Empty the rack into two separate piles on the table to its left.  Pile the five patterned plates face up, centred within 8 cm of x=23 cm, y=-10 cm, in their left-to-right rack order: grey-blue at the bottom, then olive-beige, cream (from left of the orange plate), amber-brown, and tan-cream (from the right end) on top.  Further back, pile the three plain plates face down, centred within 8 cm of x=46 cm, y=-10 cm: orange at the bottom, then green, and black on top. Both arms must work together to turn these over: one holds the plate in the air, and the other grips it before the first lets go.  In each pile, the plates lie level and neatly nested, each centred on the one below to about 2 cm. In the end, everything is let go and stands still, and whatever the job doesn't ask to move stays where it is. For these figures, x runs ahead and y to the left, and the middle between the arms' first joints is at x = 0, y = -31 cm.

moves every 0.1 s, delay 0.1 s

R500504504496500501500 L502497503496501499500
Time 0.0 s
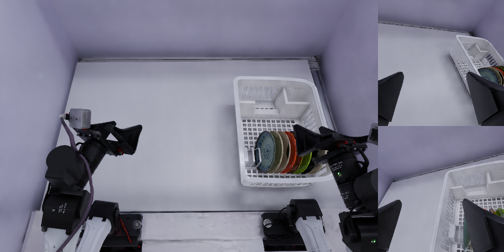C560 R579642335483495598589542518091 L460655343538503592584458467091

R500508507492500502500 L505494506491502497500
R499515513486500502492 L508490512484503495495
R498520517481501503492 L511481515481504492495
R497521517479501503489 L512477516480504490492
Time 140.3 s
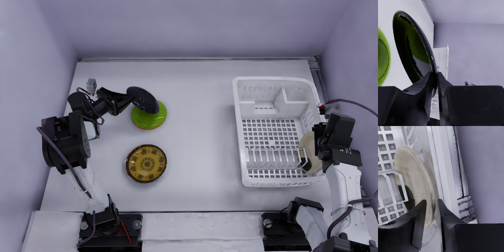C560 R618704350539571559592464484019 L449704402567512574510401507005

R493501499499501491500
R498500498500503492500
R501500497501505494500
R503499497501505496500
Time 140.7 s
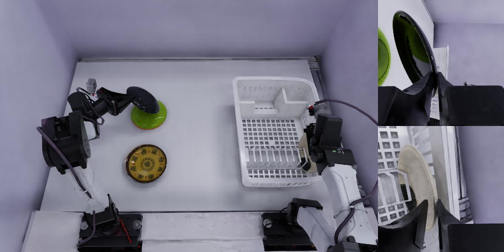C560 R615704351541569560589457488015 L449704402567512574510401507005

R503499498501505497500
R503499498501504498500
R502499498501503499500
R502499499501503499500
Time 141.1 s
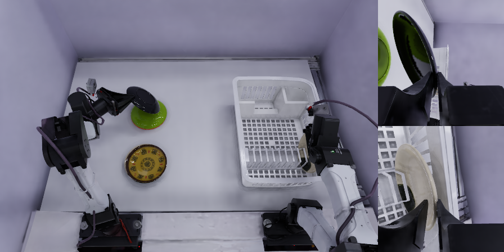C560 R615704350544568559588454487015 L449704402567512574510401507005

R501499499
hold
R501499499501502500485 L501507497
R501500499500501500485 L502514493
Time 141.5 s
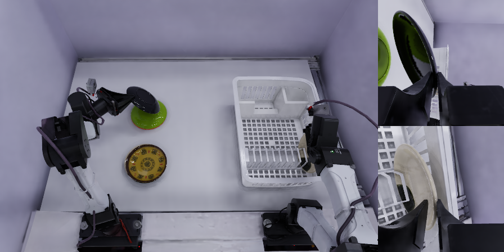C560 R615704350546567558587454485012 L449704402567512574510401507005

R500500499500500500492 L502517493
L501516495
R501495500 L500505499503499500514
R502490500 L500497501504500501509
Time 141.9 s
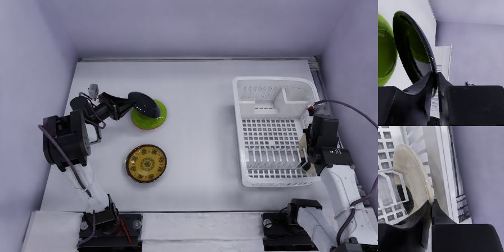C560 R615704350546567558587454484005 L450709400567514573509401510005

R504480500 L495500498502500502518
R505471500 L490506495500500504509
R508457501500499499496 L487514492499500505514
R509450502 L487520490497500506507
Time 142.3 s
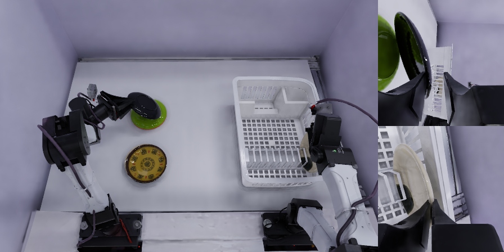C560 R617700350547567558587454482005 L448709400566514574511401509025

R508457501499497499496 L492519490497501505500
R498459499498496503496 L495522490496502505500
R489460498497494508496 L496524491495502506500
R481456498497494512496 L496528491494502506500
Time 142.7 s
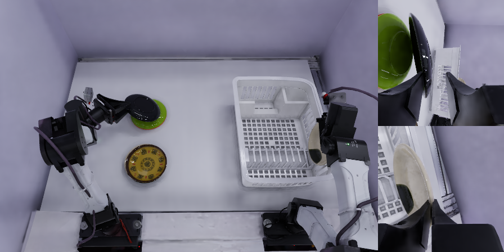C560 R619687350548565559587454480005 L444714398564519574517402510030

R484465498498495511496 L498524492495502505500
R477471496497496513496 L498524494494501506508
R470477494496496515496 L498524495494501507508
R463471495497496516496 L497526496493500508506
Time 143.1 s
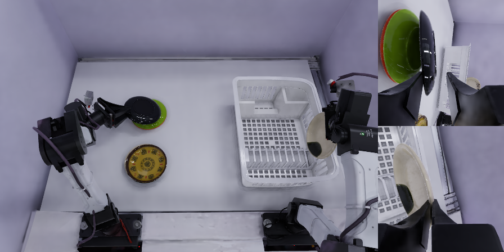C560 R615676351540569560591462483005 L443720396564525573522404514035

R466474496499497514496 L496522499494500507500
R463478493499498514496 L499522503494500508506
R461482492498499515496 L502523507495500509506
R455481493498498516496 L505524510495500510500
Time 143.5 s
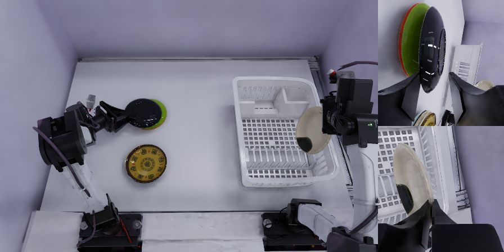C560 R605668351530573561595473485005 L443726394562533571528406519042

R464483494498499514496 L505520510496500508500
R463486493498500514496 L507513509494500510510
R460489492498501514496 L507506509493500512510
R452488493498500515496 L506502509492500515508
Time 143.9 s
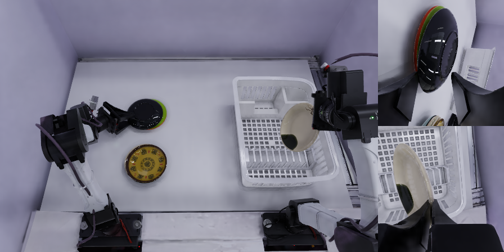C560 R594664351519577561598485488005 L444732395559542569535410525050

R462489494499501512496 L505497508494500513500
R466492494499503512496 L505495507494500514509
R466494494499503511496 L504495506493500515508
R458494495499502512496 L505495507491500517506
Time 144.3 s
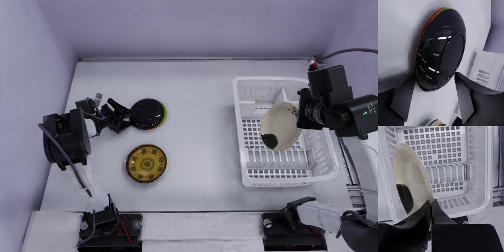C560 R580662350508579560600498490005 L446733397555553565545416531059

R465493497499502510496 L503497505492500515500
R466496498499503510496 L503497503492500515500
R466498498499504511496 L503497502491500516500
R459499498500502512496 L504497503490500517500
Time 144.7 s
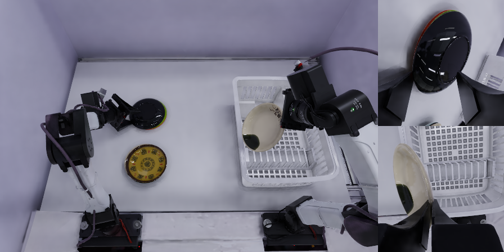C560 R567663349498581558599509491005 L447734398547565560556426537062

R465498499500502510496 L503496502492500515500
R464500502501502510496 L501495500494500513500
R461502504501503511496 L498495498495499511500
R455504504501502512496 L497493498495500511500
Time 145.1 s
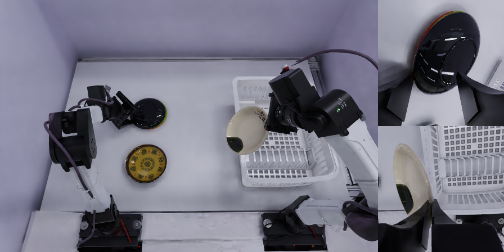C560 R555664348490581557598518492005 L448735399539574555564435542062

R462505505501502510496 L498493499496500509500
R462508505501502510496 L494486497497500507500
R460509506501502510496 L492479495499500505500
R454511505501501512496 L488472493500500504500
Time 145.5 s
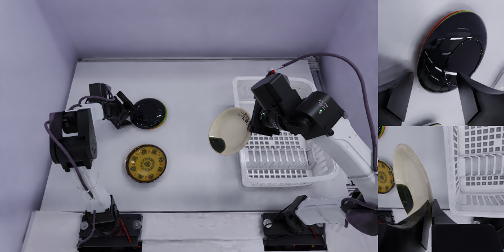C560 R545667347484581556596525491005 L447735398535578551567441545062

R461508506501501510496 L490471496502501503500
R460510506501501510496 L489466500502500503500
R458509505501500511496 L490463501
R453513504501500512496 L492459501
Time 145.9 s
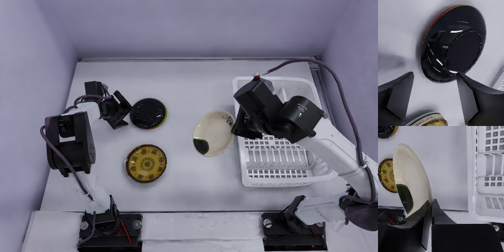C560 R534671347478580556594533491005 L444730395534580550568442545062

R460511504500500510496 L494463500
R459511505500500511496 L495467499
R457511505500500512496 L497472498
R452515503500499513496 L497473498
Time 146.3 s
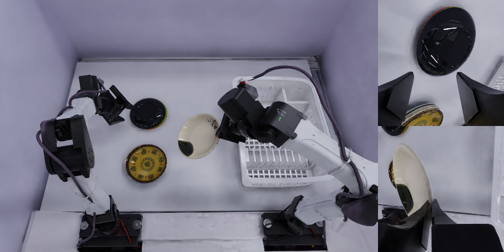C560 R524676348472579555591539490005 L443723395533580551569443545062

R459512502500498511496 L497474500
R458513502500498512496 L498476501
R456512502500498513496 L499480502503501500500
R451516501500497514496 L500483502503501500500
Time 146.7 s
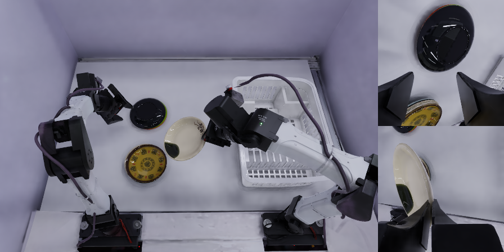C560 R513683348466577555588546490005 L442721394533580550569444546062

R457513500499497512496 L500483503503501500500
R457515500499497512496 L501484503504501500500
R457514500499498513496 L501488503
R453517500500497514496 L501495501
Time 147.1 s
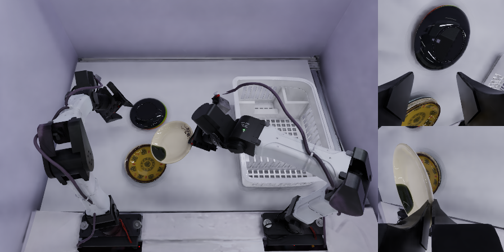C560 R503690348460575554585552490005 L441717395533579551569443544062

R459515499499497512496
R460516499499497513496 L500503500
R459516500500497514496 L500503500
R456520500500497515496 L500503500
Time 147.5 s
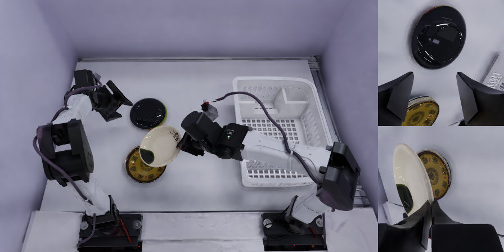C560 R494698348455572552581558489005 L442716395533579552569442543062

R461516499500496513496 L500503500
R465516499500496513496 L500503500
R470511500500497514496 L500503500
R472509500501497514496 L500503500
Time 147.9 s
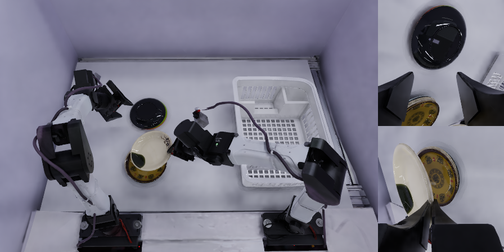C560 R486708348449570551577563489005 L442715395533579552569442543062

R475510499500496512496 L500503500
R477507498500496511496 L500503500
R479502498500496510496 L500503500
R482497498501497509496 L500503500
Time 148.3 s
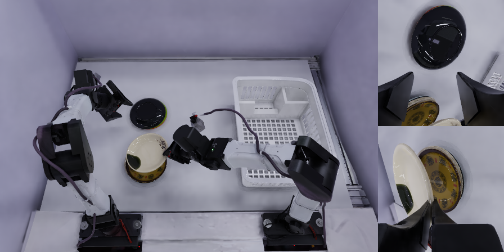C560 R482714348445566550572568489005 L442715395533579552569442543062

R485497498501497507496 L500503500
R488499498501497505496 L500503500
R490503497501497504496 L500503500
R492506497500497503496 L500502500
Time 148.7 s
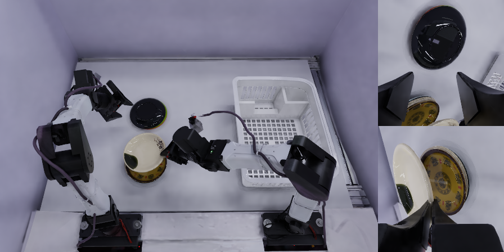C560 R480715349442564551569571489005 L442716395533579552569442543062

R492507497500497503496
R492503498500497503496
R491498498501497504496
R491496498501497504496
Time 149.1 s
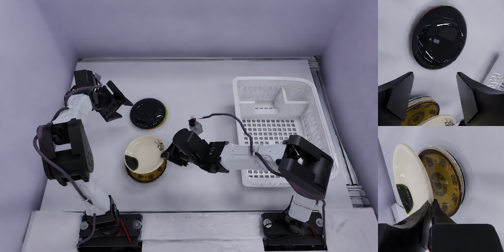C560 R480718348443564551570571489005 L442716395533579552569442543062

R491495498501497503496
R492495497500497503496
R492496497500497503496
R493496497500497502496
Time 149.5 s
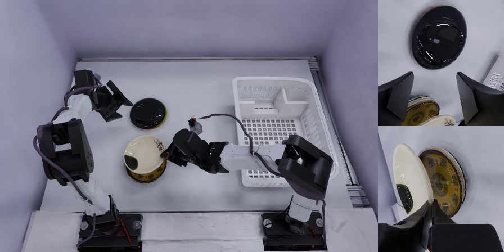C560 R480717348442563551569572489005 L442716395533579552569442543062

R494496498500497502496
R496497499
R497496500
R498496501
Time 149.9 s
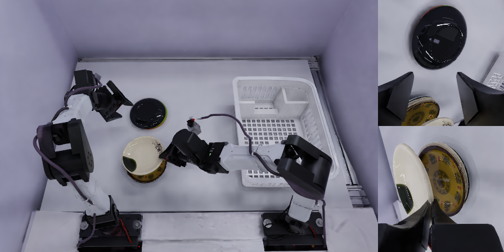C560 R479717347440563549568573490005 L442716395533579552569442543062

R499497502
R499497502
R499497502
R499497502
R499497502
R499497502
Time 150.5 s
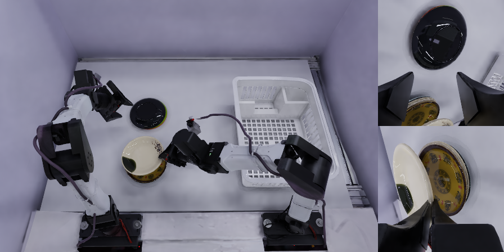C560 R478717347439563549568573491005 L442716395533579552569442543062

R500498502
hold
hold
hold
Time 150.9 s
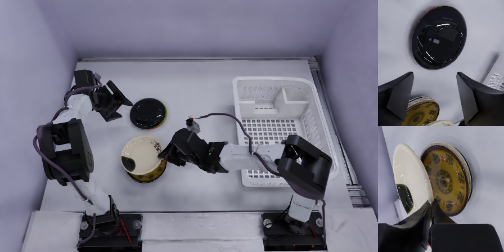C560 R478716347439562549567573491005 L442716395533579552569442543062

R502512500
R503523499
R505532499
R508540497
R509536496
R506526496
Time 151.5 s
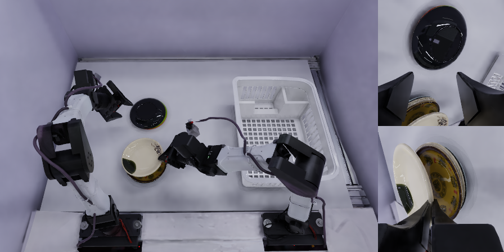C560 R478724347439562549568573491005 L442716395533579552569442543062

R504514498501500501514
R504508499501500501505
R504506498500500500513
R504508497499500498505
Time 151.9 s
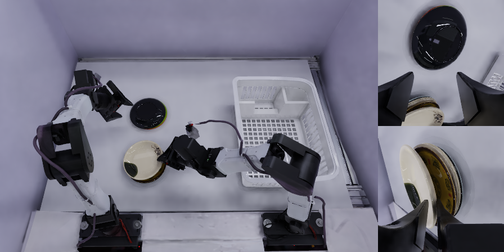C560 R477725348437560549566575492013 L442716395533579552569442543062

R510505495499500497510
R516500495498500497500
R526493495498501497500
R534486492498500497500
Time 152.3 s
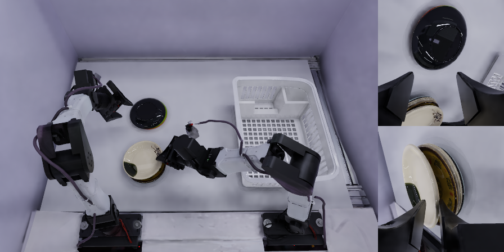C560 R477725348437560550565575492021 L442716395533579552569442543062

R537471492499500497500
R534460493499500497500
R529456492498500495500
R526459490497499493500
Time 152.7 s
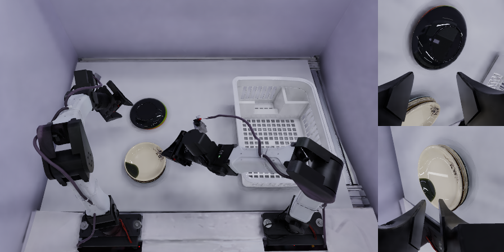C560 R483712348435557551563578493022 L442716395533579552569442543062

R520477492496499492500
R517494493496499492500
R516511493496500492500
R515517493496500492500
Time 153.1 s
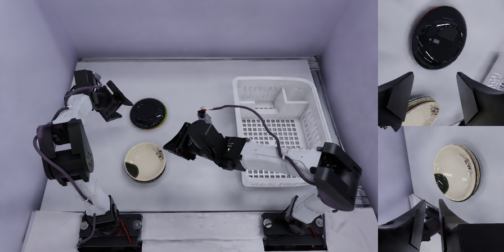C560 R486700347435556551563578494022 L442716395533579552569442543062

R513513494497500494500
R511512495497500494500
R510510496497500495500
R508507497498500497500
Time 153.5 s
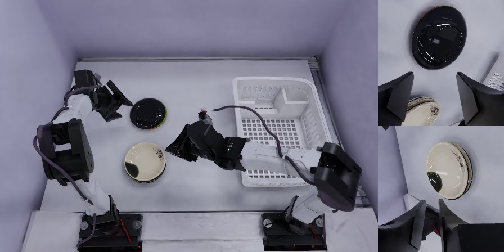C560 R487703346438560550566575492022 L442716395533579552569442543062

R505503498
R503501499
R502502499
R501503499
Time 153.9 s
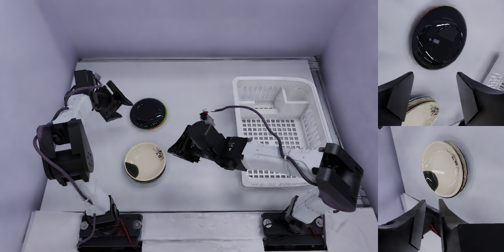C560 R489703346439562549567574491022 L442716395533579552569442543062

R500502500
hold
R499499501
hold
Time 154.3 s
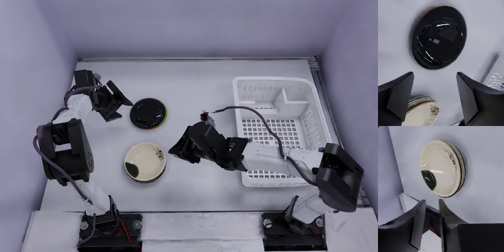C560 R489704345439562549568573491022 L442716395533579552569442543062

R499499501
hold
R499499500
R498499500
R499499501
R499499500
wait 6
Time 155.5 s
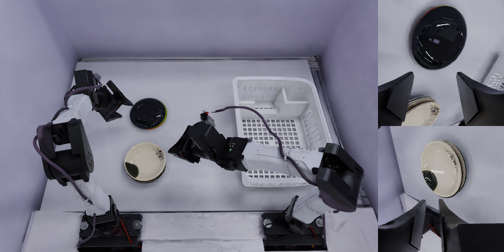C560 R489704345439562549567573491022 L442716395533579552569442543062

hold
hold
hold
hold
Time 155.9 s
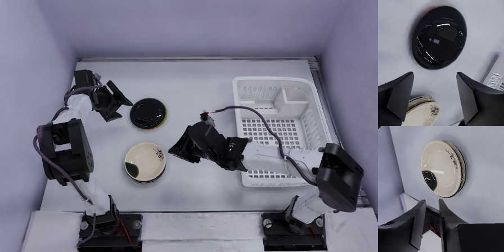C560 R489704345439562549567573491022 L442716395533579552569442543062

hold
hold
hold
hold
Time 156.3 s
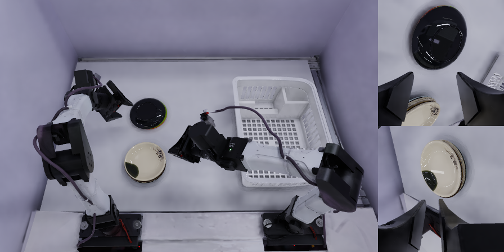C560 R489704345439562549567573491022 L442716395533579552569442543062

hold
hold
hold
hold
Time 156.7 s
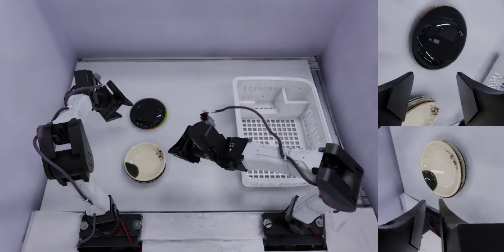C560 R489704345439562549567573491022 L442716395533579552569442543062

done
